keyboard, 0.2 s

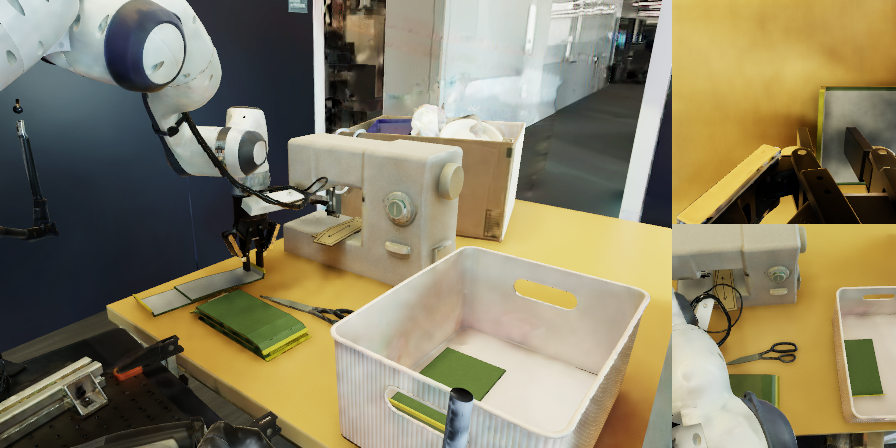R -188 467 1048, 0 100 -3, -75 -2 -67, 30. Camera 493, 0 33 94, 100 0 0

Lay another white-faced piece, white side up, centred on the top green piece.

-
